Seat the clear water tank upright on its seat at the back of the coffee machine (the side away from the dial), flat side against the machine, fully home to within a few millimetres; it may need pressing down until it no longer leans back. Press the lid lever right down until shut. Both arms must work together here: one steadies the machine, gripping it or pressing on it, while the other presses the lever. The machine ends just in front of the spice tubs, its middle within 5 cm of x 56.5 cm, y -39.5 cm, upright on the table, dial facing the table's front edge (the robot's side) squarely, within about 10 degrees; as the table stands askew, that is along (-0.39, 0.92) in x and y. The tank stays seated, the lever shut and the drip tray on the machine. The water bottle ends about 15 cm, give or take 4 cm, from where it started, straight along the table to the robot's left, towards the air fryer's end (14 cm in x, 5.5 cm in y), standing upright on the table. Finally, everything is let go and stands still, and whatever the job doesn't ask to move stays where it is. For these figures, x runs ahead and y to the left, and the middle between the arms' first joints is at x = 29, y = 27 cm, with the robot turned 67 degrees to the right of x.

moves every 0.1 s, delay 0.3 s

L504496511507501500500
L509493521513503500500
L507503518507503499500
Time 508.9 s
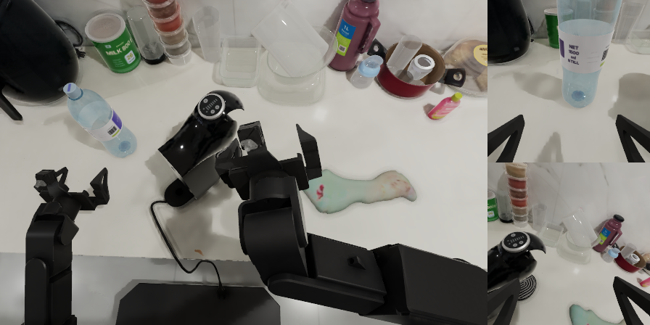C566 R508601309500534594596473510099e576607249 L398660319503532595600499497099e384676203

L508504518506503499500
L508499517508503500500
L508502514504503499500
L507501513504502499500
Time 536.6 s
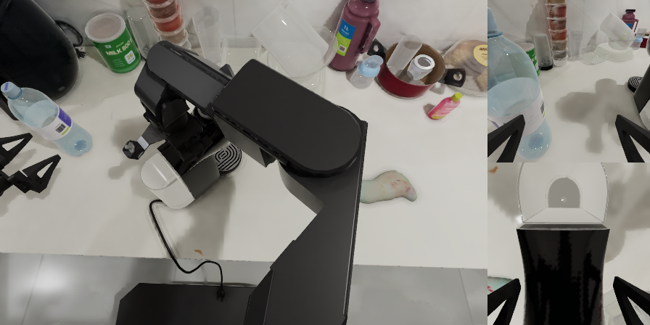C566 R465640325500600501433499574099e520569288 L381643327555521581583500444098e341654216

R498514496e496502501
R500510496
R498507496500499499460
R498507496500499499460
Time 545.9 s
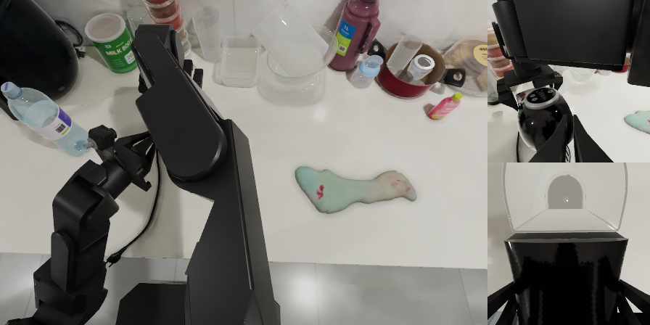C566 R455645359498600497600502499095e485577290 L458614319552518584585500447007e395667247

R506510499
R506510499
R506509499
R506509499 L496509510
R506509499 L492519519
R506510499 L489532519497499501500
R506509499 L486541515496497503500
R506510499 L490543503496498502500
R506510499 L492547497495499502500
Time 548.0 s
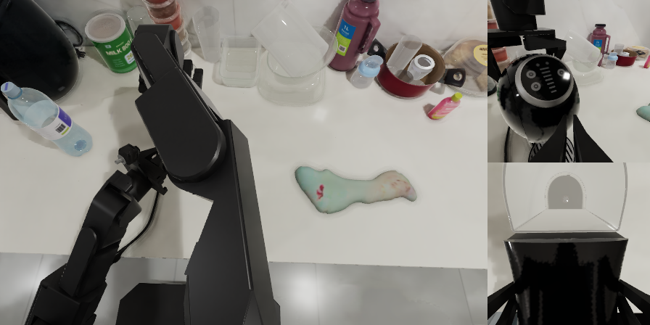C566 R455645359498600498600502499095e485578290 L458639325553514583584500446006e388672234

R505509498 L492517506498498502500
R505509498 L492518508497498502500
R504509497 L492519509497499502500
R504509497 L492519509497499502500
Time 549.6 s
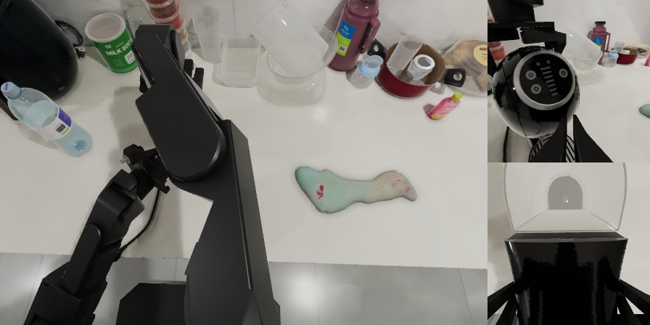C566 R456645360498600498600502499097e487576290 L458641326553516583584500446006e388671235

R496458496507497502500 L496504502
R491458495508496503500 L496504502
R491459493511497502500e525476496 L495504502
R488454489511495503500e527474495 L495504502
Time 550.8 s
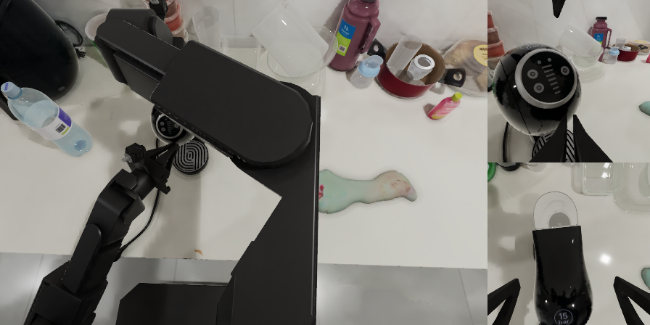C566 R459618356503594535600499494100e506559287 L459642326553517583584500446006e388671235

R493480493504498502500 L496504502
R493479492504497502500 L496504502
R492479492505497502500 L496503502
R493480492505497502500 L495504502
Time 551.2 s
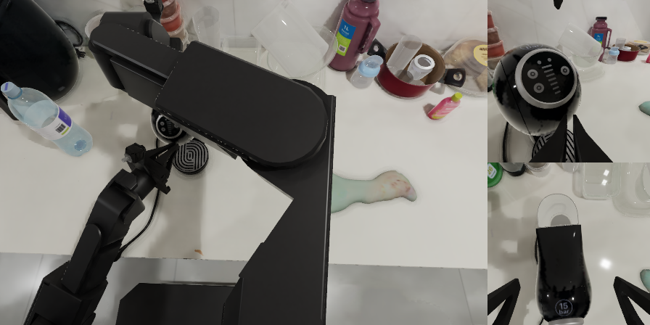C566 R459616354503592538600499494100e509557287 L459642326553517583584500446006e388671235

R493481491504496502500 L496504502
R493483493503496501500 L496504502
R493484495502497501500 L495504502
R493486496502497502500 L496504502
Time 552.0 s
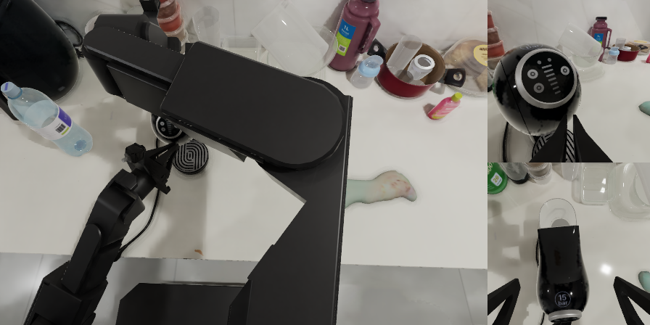C566 R459612353503590544600499495100e512556286 L459642326553517583584500446006e388671235

R496494498 L495504502
R497495498 L496504502
R499498499 L495504502
L495504502
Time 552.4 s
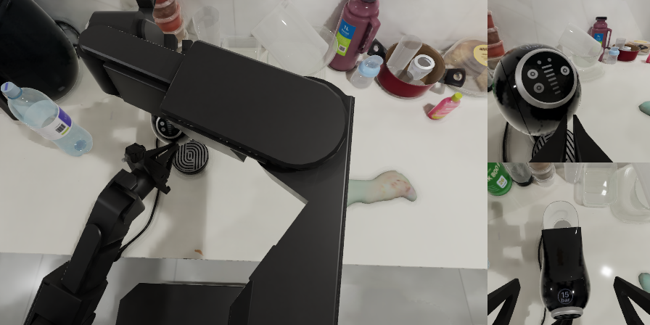C566 R457611352502590545600500497100e512555286 L459642326553517583584500446006e388671235

L495503502
L495504502
L495503508
L495503513
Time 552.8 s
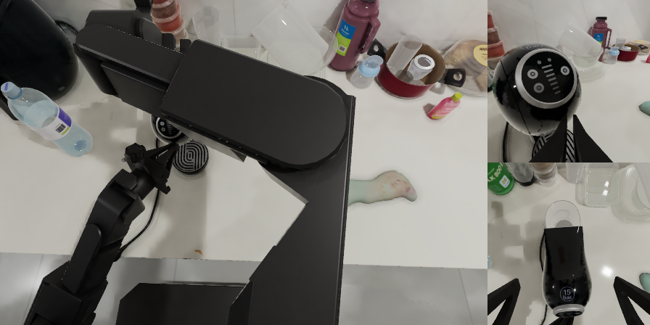C566 R457610352501590544600500497100e512555286 L459642326553517583584500446006e388671236

L494504518
L492504521
L491504521
L490505521
L490505522
L490505522498498500500
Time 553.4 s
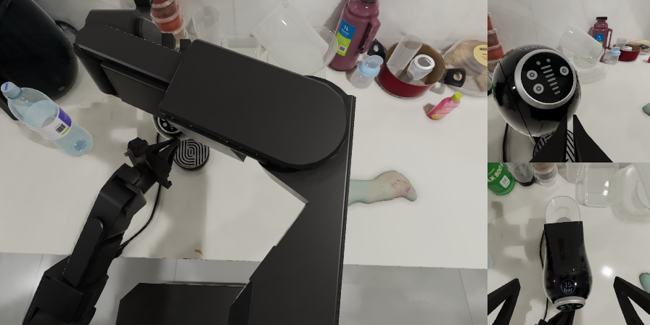C566 R457610352501590544600500497100e512555286 L459642330553516583584502446006e388670239

L489505522498498500500
L489506522498497500500
L488506522498497500500
L489506522498497500500
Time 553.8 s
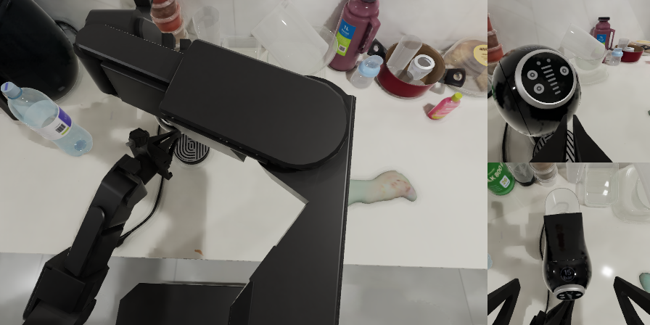C566 R457610352501590544600500497100e512555286 L459642335554516582583502445006e388668243

L489506522498497500500
L489507522498498500500
L489507521498498499500
L488507522498497500500
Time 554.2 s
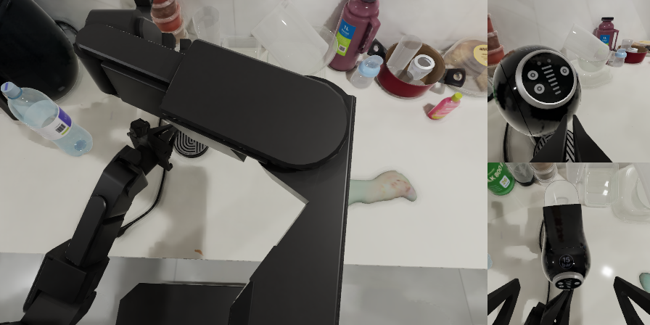C566 R457610352501590544600500497100e512555286 L459642341554516583584502445006e388666246

L488508519497497500500
L488508517497497500500
L491509497498497500500
L493511479498497500500
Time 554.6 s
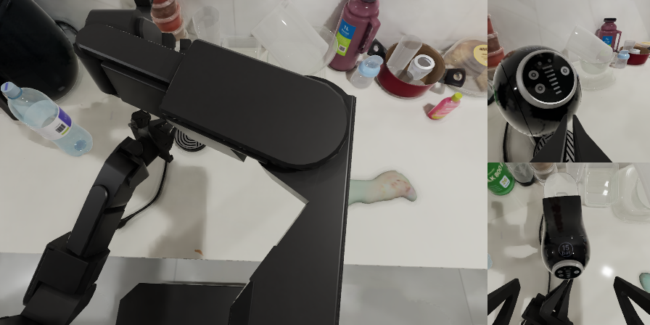C566 R457610352501590544600500497100e512555286 L459641346554516583584502445005e388665249

L495509478
L498494463499501499513
L495476453500501500513
L496458453503501498540
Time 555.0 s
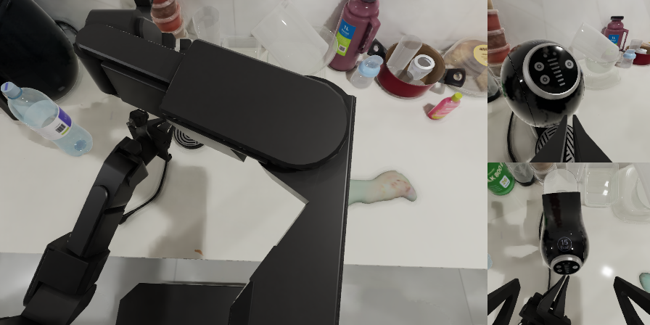C566 R457610352501590544600500497100e512555286 L457644343551518584585500448005e388666247

L497459462503501499540
L498473480503501500540
L499487490503501499540
L499500496500500500537
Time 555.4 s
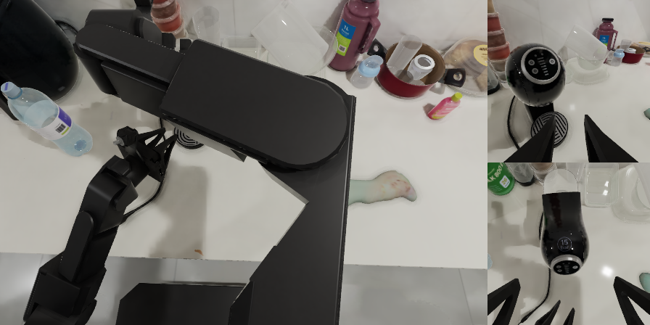C566 R457610352501590544600500497100e512555286 L455634329551520584585499448050e388669241

L499502497500500500522
L500501497500500500507
L500501496
L500500497
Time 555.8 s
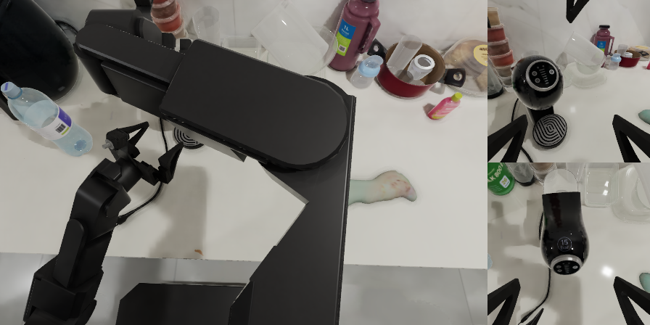C566 R457610352501590544600500497100e512555286 L455631327552518584585499448098e388669241

L500501497
L500502498
L500502499
hold
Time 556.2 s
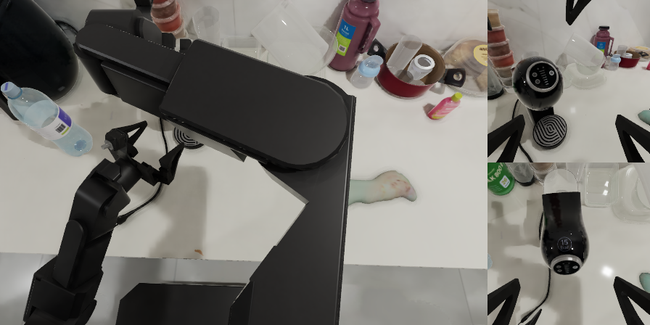C566 R457610352501590544600500497100e512555286 L455630327552517584585500448099e388669241

hold
hold
hold
hold
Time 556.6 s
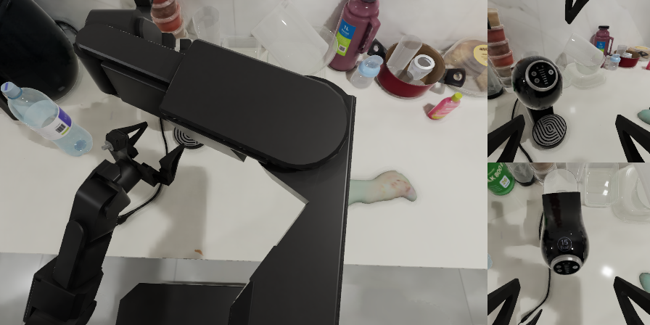C566 R457610352501590544600500497100e512555286 L455630326552517584585500448099e388669240

hold
hold
hold
hold
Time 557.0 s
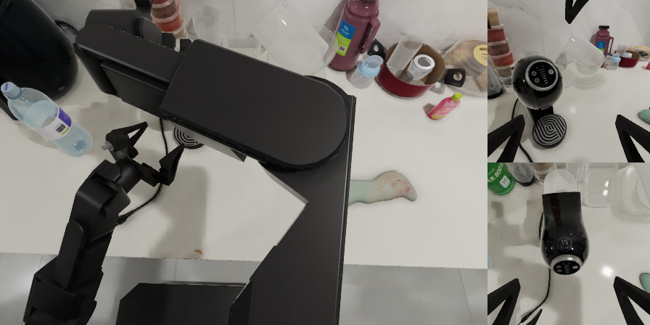C566 R457610352501590544600500497100e512555286 L455630326552517584585499448099e388669240

hold
hold
hold
hold
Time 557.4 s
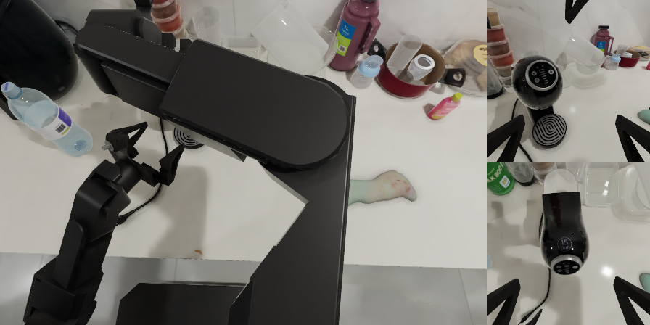C566 R457610352501590544600500497100e512555286 L455630326552517584585499448099e388669240

done
